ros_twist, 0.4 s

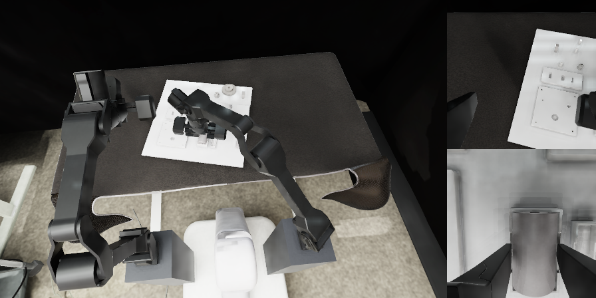R 396 61 37, 20 -3 -98, -23 -97 -1, 32. L 357 254 286, 75 1 -66, 1 -100 0, 86. Camera -116 7 841, 49 -2 -87, -9 -100 -2

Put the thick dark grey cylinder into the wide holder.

right_twist: {linear: {x: 0.000, y: 0.001, z: -0.001}, angular: {x: -0.02, y: 0.00, z: 0.00}}
right_gripper: {position: 0.045}
left_twist: {linear: {x: 0.000, y: 0.000, z: 0.000}, angular: {x: 0.00, y: 0.00, z: 0.00}}
left_gripper: {position: 0.086}
